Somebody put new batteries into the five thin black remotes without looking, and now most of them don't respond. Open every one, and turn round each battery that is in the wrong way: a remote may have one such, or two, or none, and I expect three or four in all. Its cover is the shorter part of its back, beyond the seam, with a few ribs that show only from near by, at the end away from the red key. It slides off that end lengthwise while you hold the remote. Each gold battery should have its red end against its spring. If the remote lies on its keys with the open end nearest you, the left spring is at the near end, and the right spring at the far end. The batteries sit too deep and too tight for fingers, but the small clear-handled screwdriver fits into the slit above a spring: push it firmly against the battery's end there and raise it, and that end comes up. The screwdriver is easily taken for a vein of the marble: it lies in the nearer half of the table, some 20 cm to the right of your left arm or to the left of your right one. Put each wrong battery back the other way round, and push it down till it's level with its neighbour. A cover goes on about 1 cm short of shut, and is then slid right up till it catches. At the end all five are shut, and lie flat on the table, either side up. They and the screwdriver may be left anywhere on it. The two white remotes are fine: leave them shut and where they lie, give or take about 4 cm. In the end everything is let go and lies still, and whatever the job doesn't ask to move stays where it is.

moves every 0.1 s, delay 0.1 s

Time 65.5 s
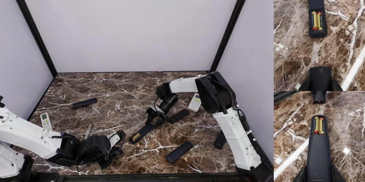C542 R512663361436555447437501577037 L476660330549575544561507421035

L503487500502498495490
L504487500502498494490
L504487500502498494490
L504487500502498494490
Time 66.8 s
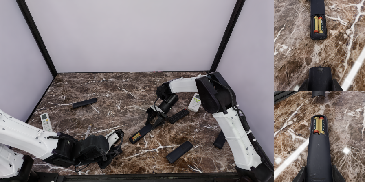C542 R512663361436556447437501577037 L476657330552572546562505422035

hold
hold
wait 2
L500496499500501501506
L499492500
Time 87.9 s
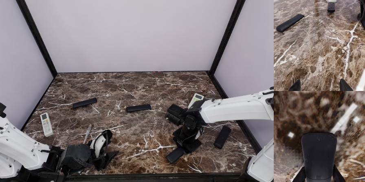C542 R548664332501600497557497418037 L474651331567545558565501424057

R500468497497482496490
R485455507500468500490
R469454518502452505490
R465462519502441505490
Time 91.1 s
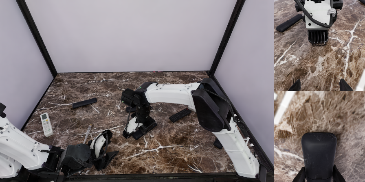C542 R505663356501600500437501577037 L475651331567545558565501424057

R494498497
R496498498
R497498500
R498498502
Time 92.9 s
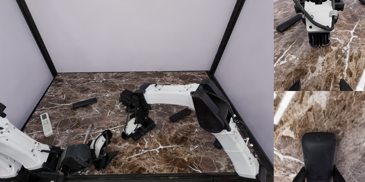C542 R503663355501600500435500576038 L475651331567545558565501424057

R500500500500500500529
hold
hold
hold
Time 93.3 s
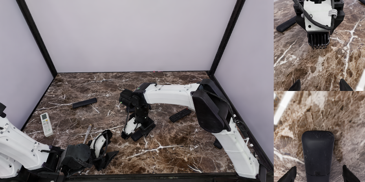C542 R503663355500600500435500576066 L475651331567545558565501424057

hold
R503497492491497502500
R504493485482493505500
R506489488472491513500 L507499501500503499500
R507486495464492520500 L515498503501505498500
R512491506463496524500 L529501514500506499500
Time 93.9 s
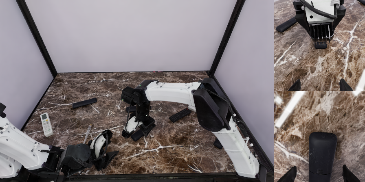C542 R503660355491598484430505572066 L476651331569544558564500423057

R514495510465498526500 L539507526500506501500
R512497505469499527500 L547511538500504502500
R506495500473500529500 L550513542500504502500
R502494497478501529500 L545513537501504501500
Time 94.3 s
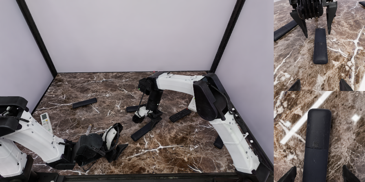C542 R509662363469586460430508571066 L488653342568545558565499424057

R502495497480502527500 L539512532501504501500
R504500495482503524500 L527513521501504500500
R505504495484504521500 L521514516501503500500
R505505493485505518500 L512517509500503501500
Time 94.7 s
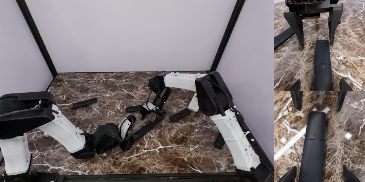C542 R511661365451572451431502572066 L498655352569543558565499424057

R503503495488505517500 L506519504500502503500
R503503495489505514500 L503514502500502502500
R505505494490505511500 L502509501
R503504493491504508500 L502506501
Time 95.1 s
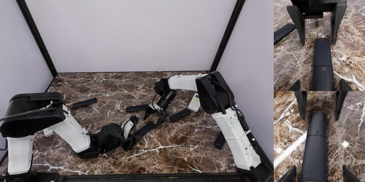C542 R513663366441563449434498575066 L499659352568545558565500424057

R502502493492503505500 L502505501
R499500493493502504500 L502505501
R500499493493502503500 L501506501
R500499493493502503500 L501506501
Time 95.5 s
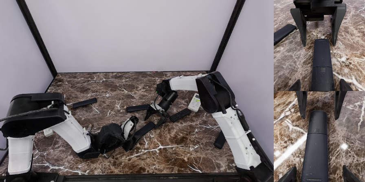C542 R513663366440561449434498575066 L499659352569544558564500423057

R500499493493502503500 L500504501
R501499493494502502500
R502500494495502501500
R502500496496501500500
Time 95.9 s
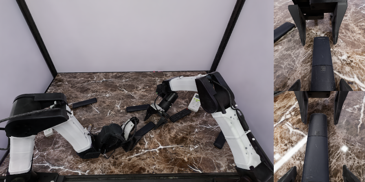C542 R513663364437557447435499576066 L499661353569545557563501423057

hold
hold
hold
R500498501
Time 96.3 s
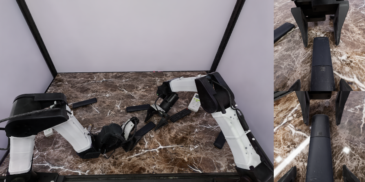C542 R513663363437556446436501577066 L499660353569545557563501423057

R499499502
R499499502
R499499502
R499499503
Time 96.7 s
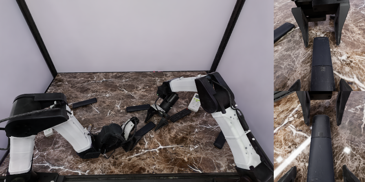C542 R514663363437556446436502577066 L499660353569545557563501423057

R499499503502500500460 L501500499500500500460
R499500502501500500460 L502500498500500500460
R500501501501500500460 L502500498500500500460
R500501500501500500463 L497508496499500504481
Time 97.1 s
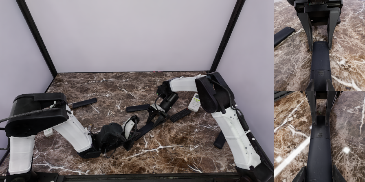C542 R513663364437556446436501577038 L501658353570542557563500423009

R500501500501500500463 L497509495498500504491
R500501501501500500463 L497508495498500504500
L497508496498500504500
L496508498498500503500
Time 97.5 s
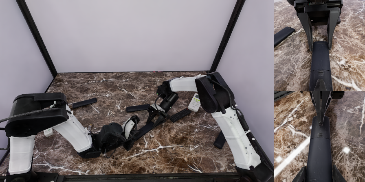C542 R513663364437556446436501577038 L501658353570542557563500423000

L496508498499500503500
L496508497499500503500
L496508497499500503500
L496507498499500503500
L496507498499500503500
L496507498499500503500
L496507498499500503500
L496507498499500503500
L496507498499500503500
L496507498499500503500
L497506498
L497505498
L497501498499500502540
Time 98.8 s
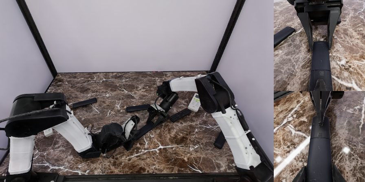C542 R513663364437556446436501577038 L501658353570542558564500423000

L497498498499500502540
L497498499499500502538
L501489502500500498510
L505483503501500494506
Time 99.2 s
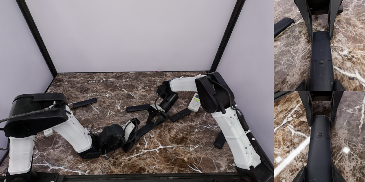C542 R513663364437556447436501577037 L498663352566549557564503423047

L506483503502501494500
L506486503502500494500
L507489504502500494500
L507491504502500494500
L507491504502500494500
L507491504502500494500
L507490504502500494500
L507490504502500494500
L507491503502500494500
L507491503502500494500
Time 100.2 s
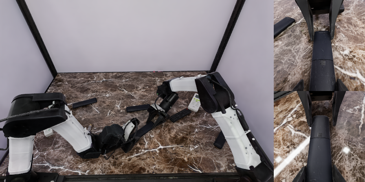C542 R513663364437556447436501577037 L498663352566549557564503423048

L507490503502500494500
L505491503501500495500
L505491502501500496500
L505491501501501496500
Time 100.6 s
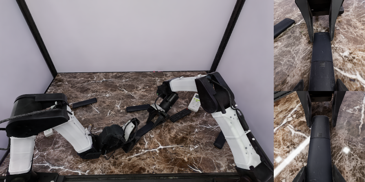C542 R513663364437556447436501577037 L499663352567548557564502423048

L505491501501501496500
L504491501501500496500
L503493501
L502495501
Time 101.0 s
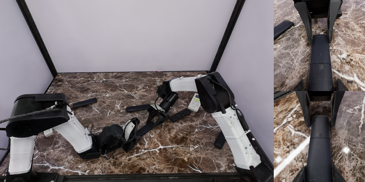C542 R513663364437556447436501577037 L500661352568546557564501423048

L501497501
L500498501
L500498501
hold
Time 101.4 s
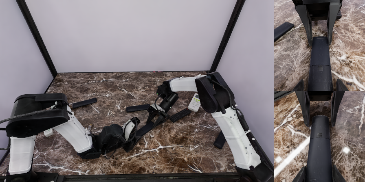C542 R513663364437556447436501577037 L500661352569545557564501423048

hold
L500499499500500500460
L500499499500500500460
L500499499500500500465
L500499500500500500465
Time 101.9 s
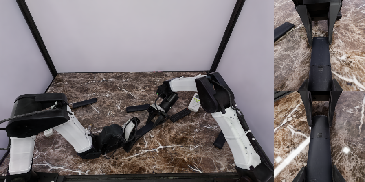C542 R513663364437556447436501577037 L500661352569545557564501423035

L500499500500500500465
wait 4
L494498494498500503490
L488497488497500505490
L481496482495500508490
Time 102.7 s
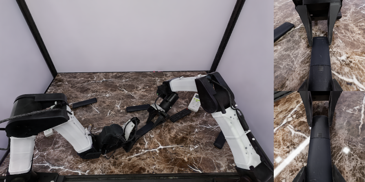C542 R513663364436555446436501577037 L499660352568546557564501423035

R502501501 L477496478494499509490
R506503503502500497490 L474499476494499510490
R511505507503500496490 L473502474493499511490
R515508511504501494490 L471504473493499512490
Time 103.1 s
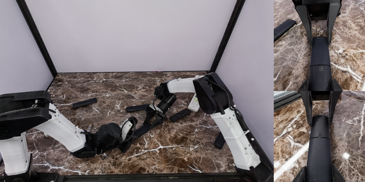C542 R508660360434549443435500576037 L495656348565552555564501423035

R519510515505501493490 L468507472493500513490
R522512517506501492490 L466510471493500515490
R511502508501501496490 L467509478495499514490
R504501500501499497490 L467512483495498515490
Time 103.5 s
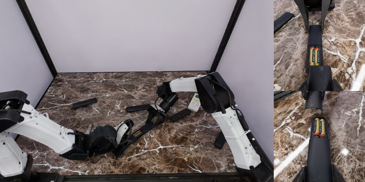C542 R513663364434554447437500578037 L490653340563559551563500422035

R501501498501498497490 L467515484496498515490
R501500498501498497490 L470515487496498514490
R501501498501498497490 L475514491498498512490
R501501498501498497490 L477514493498498511490
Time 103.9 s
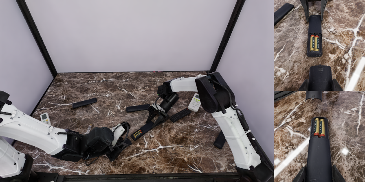C542 R513663364435554447437500578037 L484653336558565548563501422035

R501500498 L478513494499498510490
R501500498501498498490 L479511493499499510490
R501501498 L480510493499499509490
R501500498 L480509493499499509490
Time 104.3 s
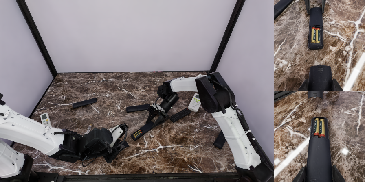C542 R513663364435554447437500578037 L482654334556568547563503422035

R501500498 L481509494499499509490
R501500498 L483510496500499508490
R501500498 L485510498500498507490
R501500498 L487510499501498506490
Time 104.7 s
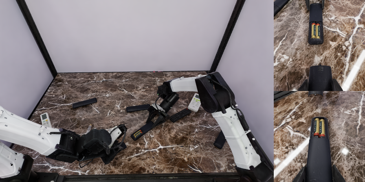C542 R513663364435554447437500578037 L480654333554570546563503422035

R501500498 L488510499501499506490
R501500498 L489509499501499506490
R501500498 L489509500501499506490
R501500498 L490508500501499505490
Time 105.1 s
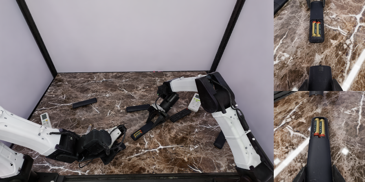C542 R513663364435554447437500578037 L479655333552571547563504423035

R501500498 L493506500501499504490
R501500498 L496503500
R501500498
R501500498
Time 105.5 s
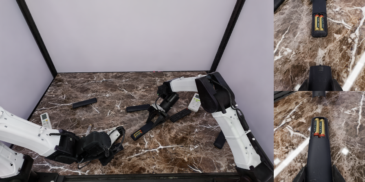C542 R513663364435554447437500578037 L476656333549573548564508423035

hold
R501500498
R501500498
R501500498
R501500498
R501500498
R501500498
hold
hold
hold
R501500498
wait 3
R501490497499500495490 L507493499500503496506
R502479495497501492490 L512486498500506494500
R500471494499506481490 L519479498501511487500
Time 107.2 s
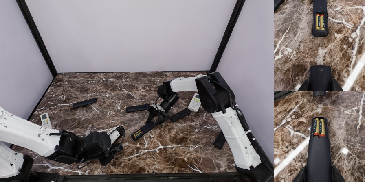C542 R514663364436556447437501577037 L477656332549573547564507423035

R497462492501511472490 L524472499502515481500
R487451494509521465490 L523472503505517475500
R478446493516529464490 L516479505508518474500
R469447491519541473490 L511488504510517477500
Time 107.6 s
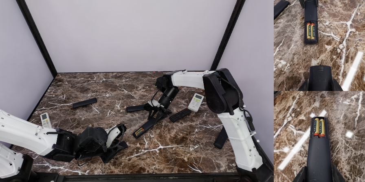C542 R514653364452579462448510585037 L481652333565563542556498417035

R465451493522549483490 L511490503511517479500
R467464494521556497490 L511491502512515481500
R466471498521559508490 L509492502512514482500
R466483497517558520490 L506497500511511485500
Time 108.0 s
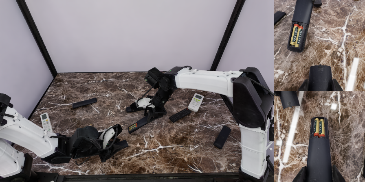C542 R508643358461592502488493599037 L481655335577551539546497411035

R464486496516555529490 L503502500509510488500
R465492495512549536490 L502503499507508491500
R466494496510544540490 L501501500506506492500
R466495497508538542490 L501500499505505494500
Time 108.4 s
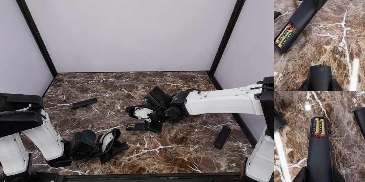C542 R506650352458584533534481592037 L481661336580547537542499409035

R467495498506533543490 L499504498503504497500
R469496495505527541490 L498501498503503498500
R472502493503522537490 L496500497502503499500
R474509490501515528490 L496500497501503500500
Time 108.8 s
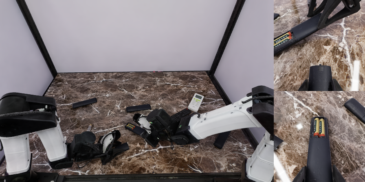C542 R504657349451570552563487577037 L482662336582544537541499409035

R478515488499509521490 L496500497501503500500
R482513489498504514490 L495500497501503500500
R488515489497501508490 L495500497501503500500
R491511489497499505490 L496500497
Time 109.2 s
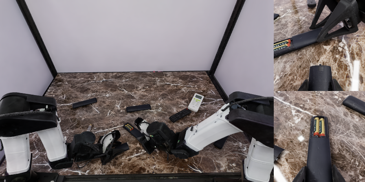C542 R501661348447562558571495570037 L481662335582544536540500408035

R493510489497498503490 L498500498
R494509488497497502490
R494508488497497501490
R494508488497497501490
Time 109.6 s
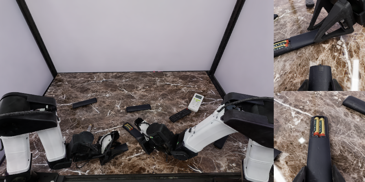C542 R501662348447561558572496570037 L481662335583544535538500408035

R494508488497497501490
R495508489497497501490
R496507490497496500490
R498506492497497500490
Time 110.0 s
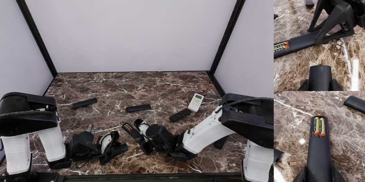C542 R500662348446560559572497569037 L481662335583544535538500408035

R499505493497497499490
R500505494497497499490
R500505495498497498490
R501505496498498498490
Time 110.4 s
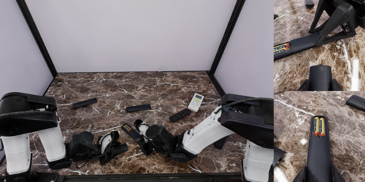C542 R499662347445560558571499570037 L481662335583544535538500408035

R502505496499498498490
R502505496499498498490
R502505497499498498490
R502504497
